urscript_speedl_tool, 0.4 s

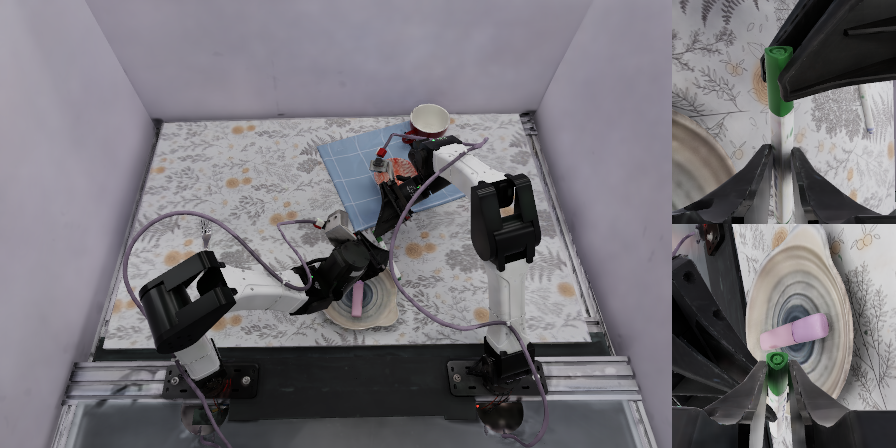R 74 829 485, -86 41 -32, 19 83 53, 11. L 85 848 433, 49 42 76, 66 -75 -1, 11. Camera 943, -2 86 52, 100 3 0

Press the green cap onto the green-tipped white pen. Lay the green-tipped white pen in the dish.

speedl(in_tool([0.017, 0.000, -0.001, 0.00, -0.01, 0.01]), a=5) # right
rq_move(255) # right
speedl(in_tool([0.000, 0.001, 0.001, 0.01, 0.02, 0.01]), a=5) # left
rq_move(255) # left
